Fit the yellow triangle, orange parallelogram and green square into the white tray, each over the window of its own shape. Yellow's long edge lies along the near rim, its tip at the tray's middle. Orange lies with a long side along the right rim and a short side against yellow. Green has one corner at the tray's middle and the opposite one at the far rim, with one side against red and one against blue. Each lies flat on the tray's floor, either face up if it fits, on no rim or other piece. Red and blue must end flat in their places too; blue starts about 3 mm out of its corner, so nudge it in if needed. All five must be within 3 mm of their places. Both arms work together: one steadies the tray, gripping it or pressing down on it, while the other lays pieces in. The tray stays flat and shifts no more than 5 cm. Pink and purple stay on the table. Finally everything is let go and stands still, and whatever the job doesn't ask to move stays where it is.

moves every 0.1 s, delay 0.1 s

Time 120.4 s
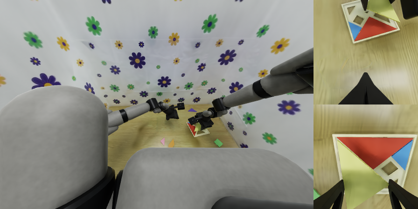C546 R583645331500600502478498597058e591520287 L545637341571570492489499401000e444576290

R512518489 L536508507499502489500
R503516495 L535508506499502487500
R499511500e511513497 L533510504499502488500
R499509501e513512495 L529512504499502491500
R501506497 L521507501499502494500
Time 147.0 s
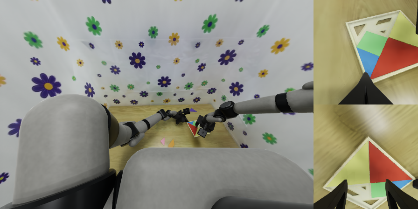C546 R576646322495600504420494560050e606525276 L567655346584552488486500401000e471589291

R481499488
R481500489499501499500
R476500489499502498500
R463500481498502500500
R461501481
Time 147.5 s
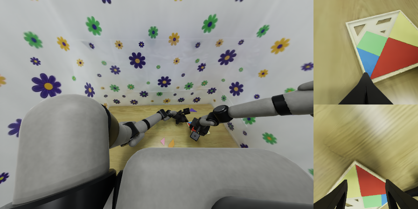C546 R563645317497600504423495564050e605525277 L567655346584552488486500401000e471589291

R480502488
R480502487498501499500
R474501485498503498500
R462500481497502500500
R460500481
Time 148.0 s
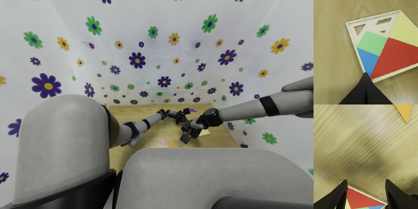C546 R550645312498600503425497566050e602528281 L567655346584552488486500401000e471589291

R465501483498501499500
R465501483499502499500
R463501483498502500500
R467502484498502500500e481513517
R477502488e485509513
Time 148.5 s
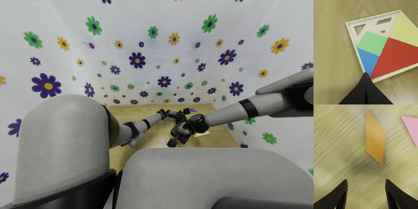C546 R534646305500600500428500570050e596534288 L567655346584552488486500401000e471589291

R483506492
R486510494
R489511495
R493511497
R499510498
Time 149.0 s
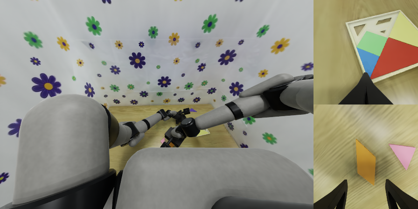C546 R527650302500600499428501569050e591539293 L567655346584552488486500401000e471589291

R501509499
R500505499
R500505500
R500507501
R500506501
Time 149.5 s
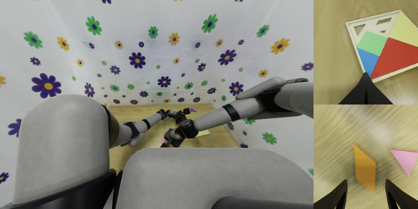C546 R528653302500600499428501570050e590542293 L567655346584552488486500401000e471589291

R499505500
R499504500
R500503500
hold
hold
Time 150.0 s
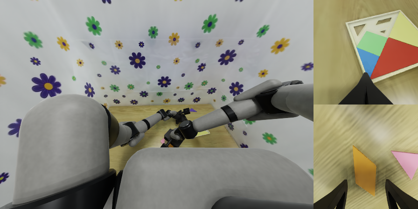C546 R527654302500600499428501570050e590543293 L567655346584552488486500401000e471589291

hold
R501503500
R502506500
R503509499
R502507499
R500505498
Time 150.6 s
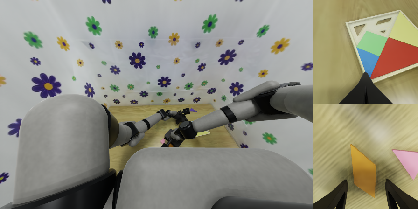C546 R528656303500600500429500570050e590545293 L567655346584552488486500401000e471589291

R500504499
R500504498
R500503498
R500502498
hold
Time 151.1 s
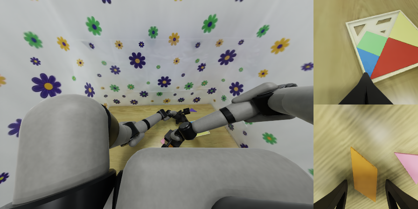C546 R528657303500600500429500570050e589546293 L567655346584552488486500401000e471589291

hold
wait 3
R500501500500499500466
R500501500500499500466
R501500499500499500478
R501500499500500500490
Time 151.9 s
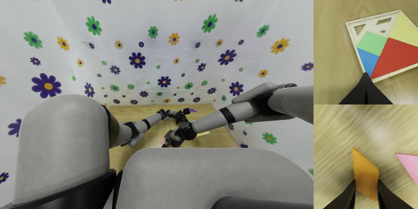C546 R528657303500600500428500570028e589545293 L567655346584552488486500401000e471589291

R501500499500500500490
R501500499500500500490
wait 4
R502488499500498499490
R504477499499497498490
R508469504500496499490
R516470512501496498490
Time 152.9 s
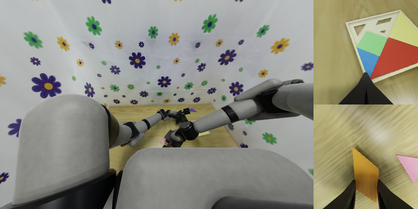C546 R528651302499600500424500565028e590540292 L567655346584552488486500401000e471589291

R523478516501492497490
R526486516501488496490
R531493516501486496490
R534496521501487496490
R535497522502489496490
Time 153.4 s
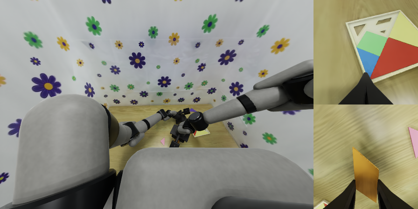C546 R538645307502600500414502550028e593528289 L567655346584552488486500401000e471589291

R534497521502489497490
R533498519501489497490
R533497521501489497490
R532497520501489497490
R532497519501489498490e507497493
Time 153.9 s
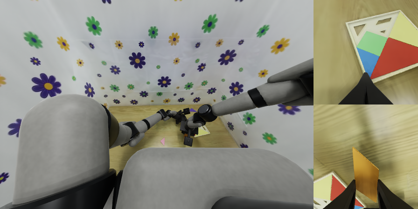C546 R556645316507600502404507529028e595523286 L567655346584552488486500401000e471589291

R532498519501489498490e508499493
R533498519501490498490
R530498519501489498490
R528498518501489498490
R529498520501489498490
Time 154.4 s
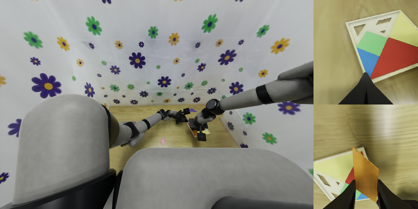C546 R572645323511599505401510509028e597522284 L567655346584552488486500401000e471589291

R530498520501489498490
R529499519501487497490e502504500
R527500516501486497490e502506501
R523502514501488498490
R523503513500490498490
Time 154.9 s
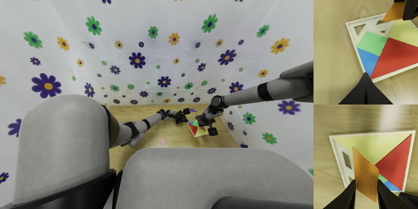C546 R587644332514599510402515486028e596523285 L567655346584552488486500401000e471589291

R513502509500494499490
R506507506
R505510506
R506511507
R503509504e503510501
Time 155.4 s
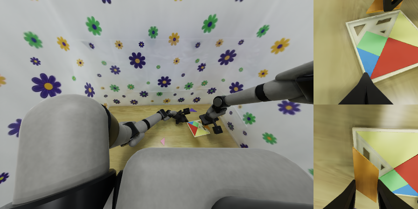C546 R594648334515598509403516481028e596526286 L567655346584552488486500401000e471589291

R498509502e503509501
R498508501
R500508501
R501507502
R501505503
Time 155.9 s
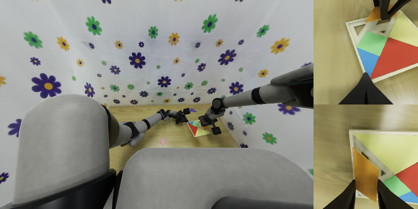C546 R594651334514599509403515481028e596530287 L567655346584552488486500401000e471589291

R498504504
R499504504
R499502503
R499501503
R499500504
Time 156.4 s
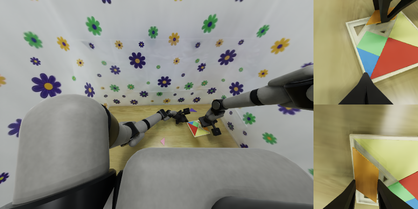C546 R594653334514599509403515481028e596531288 L567655346584552488486500401000e471589291

R499500504
R499500504
R499500503
R499500502
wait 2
R500502502
R500505502501499500490
R499506502
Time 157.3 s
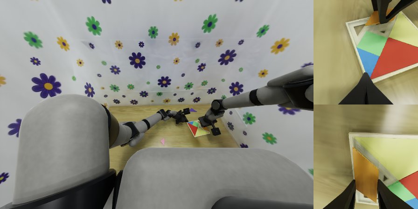C546 R594654335514598510403516481028e596532288 L567655346584552488486500401000e471589291

R499506500
R501503498
R503501496
R503500495
R501499495
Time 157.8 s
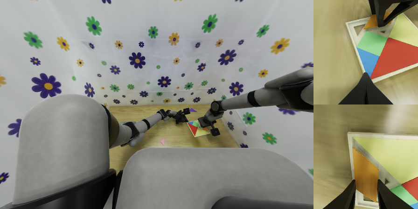C546 R594655335514598511403516480028e596533288 L567655346584552488486500401000e471589291

R501499496
R502500497
R502500497
R502500497
R502499498
R502500497
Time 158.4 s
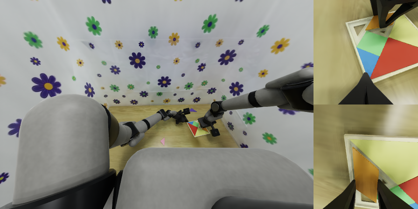C546 R593655334513599511403515480028e596533288 L567655346584552488486500401000e471589291

R502500498
hold
hold
hold
R500499500500500500514
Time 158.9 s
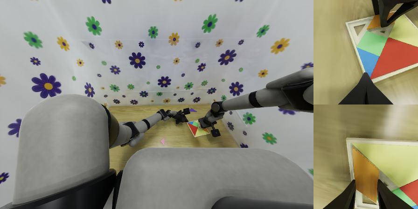C546 R594656334514599510403516480028e596533288 L567655346584552488486500401000e471589291

R500500500500500500509
R500500500500500500506
hold
hold
hold
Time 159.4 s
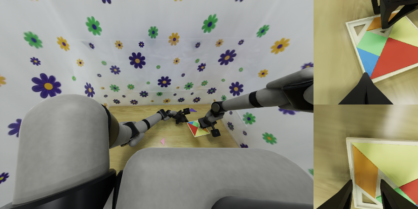C546 R594655334514598511403516480037e596533288 L567655346584552488486500401000e471589291

R502501498
R504502496499501500500
R505501496
R504500497
R503500496
R503500495
R502500496
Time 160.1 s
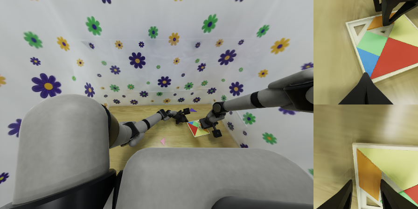C546 R596655332514599510403516481037e597533287 L567655346584552488486500401000e471589291

hold
hold
hold
R499499499
R498498498
R497493499 L499500500
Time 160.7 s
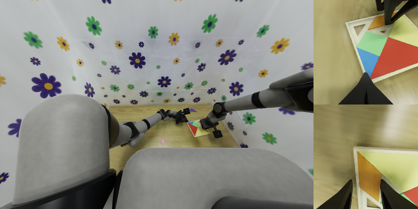C546 R596655331514599509403515481037e598531286 L567655346584552488486500401000e471589291

R497489501 L498500499
R499481503501500500517 L498497501
R501477502500501499517 L498494503
R503475501500501499511 L499491502
R504474502 L500488502
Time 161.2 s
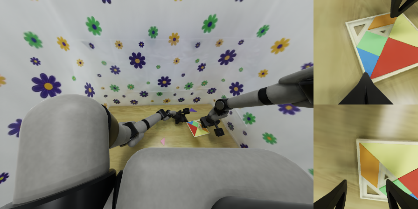C546 R595646332513599511403515480053e598526284 L565655345584553488486499401000e469589290

R505475501 L500479503
R506476501 L500471504
R506478501 L499459506503500498540
R505480501 L498453507503500498540
R503489500 L500467506503500498540
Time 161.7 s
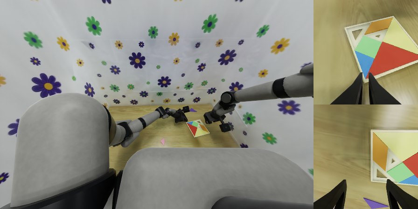C546 R599635333515598511403517481053e599519280 L563645345583554487486497401028e463588290

R500496499 L502483505503500499525
R497501497 L504490503502500498512
R497501497 L505491502502500498505
R498501498 L505490503
R499501498 L506489503
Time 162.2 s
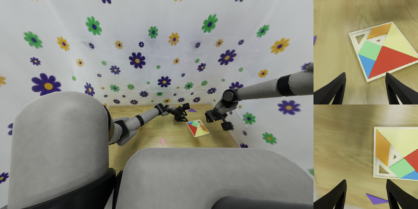C546 R599634333515598511403517481053e599517279 L562643346583554488487499401053e461586291

L505491502
L504494501
L503496500
L502497500
L501498500
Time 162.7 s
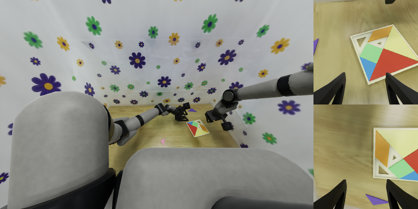C546 R599634333514598511403516481053e599517279 L563641346584553489487500401053e461586291

hold
hold
hold
hold
hold
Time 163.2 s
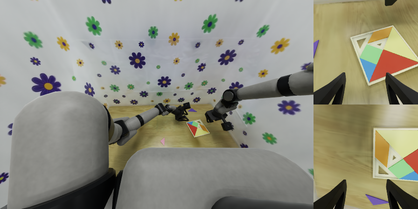C546 R599634333514598511403516481053e599517279 L563641346584553489487500401053e461586291

hold
hold
hold
hold
hold
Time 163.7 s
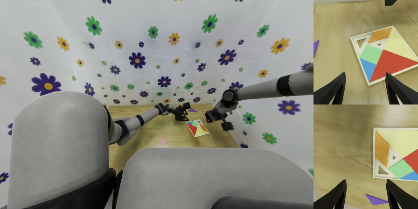C546 R599634333514598511403516481053e599517279 L563641346584553489487500401053e461586291

hold
hold
hold
hold
hold
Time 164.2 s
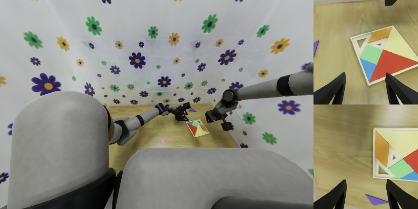C546 R599634333514598511403516481053e599517279 L563641346584553489487500401053e461586291

done
